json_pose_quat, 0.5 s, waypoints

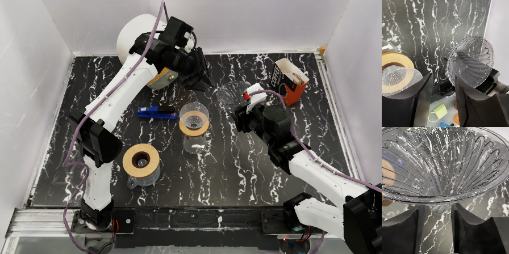R 314 -137 187, 84 48 -23, 51 -86 7, 35. L 351 -34 282, 34 -56 -76, 3 -80 60, 29. Camera -210 -15 952, 52 4 -85, 1 -100 -4
{"right": {"position": [0.314, -0.137, 0.187], "rotation": [0.138, -0.752, -0.227, -0.603], "gripper": 0.035}, "left": {"position": [0.351, -0.034, 0.282], "rotation": [0.311, 0.935, 0.068, 0.157], "gripper": 0.029}}

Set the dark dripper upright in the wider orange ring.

{"right": {"position": [0.314, -0.135, 0.191], "rotation": [0.148, -0.737, -0.229, -0.618], "gripper": 0.000}, "left": {"position": [0.352, -0.036, 0.289], "rotation": [0.316, 0.932, 0.066, 0.166], "gripper": 0.028}}
